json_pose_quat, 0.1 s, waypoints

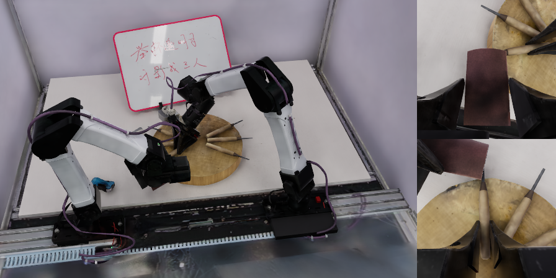R 241 33 64, -40 67 -62, 87 49 -2, 15. L 144 108 83, 84 10 -53, 30 -91 29, 66. Camera -739 62 1041, 72 -10 -69, -13 -99 0
{"right": {"position": [0.241, 0.033, 0.064], "rotation": [0.380, -0.458, -0.776, -0.209], "gripper": 0.015}, "left": {"position": [0.144, 0.108, 0.083], "rotation": [0.056, 0.850, 0.206, 0.482], "gripper": 0.066}}

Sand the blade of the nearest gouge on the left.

{"right": {"position": [0.234, 0.019, 0.038], "rotation": [0.359, -0.480, -0.783, -0.164], "gripper": 0.000}, "left": {"position": [0.153, 0.118, 0.090], "rotation": [0.048, 0.841, 0.213, 0.495], "gripper": 0.046}}
